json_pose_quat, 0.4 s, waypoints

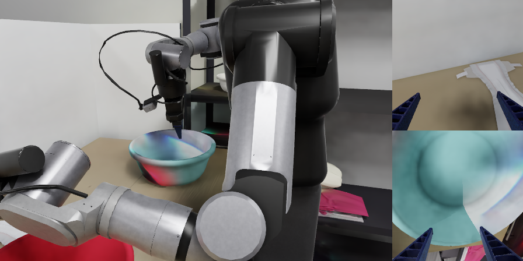R 295 -275 202, 6 -36 -93, 22 -91 36, 64. L 539 324 230, 93 -25 -26, -26 -97 -2, 103. Camera -19 725 520, 24 -93 -29, -97 -25 0
{"right": {"position": [0.295, -0.275, 0.202], "rotation": [0.184, 0.976, 0.114, 0.007], "gripper": 0.064}, "left": {"position": [0.539, 0.324, 0.230], "rotation": [0.073, 0.788, -0.110, 0.602], "gripper": 0.103}}

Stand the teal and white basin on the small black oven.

{"right": {"position": [0.295, -0.180, 0.178], "rotation": [0.213, 0.963, 0.162, 0.036]}}
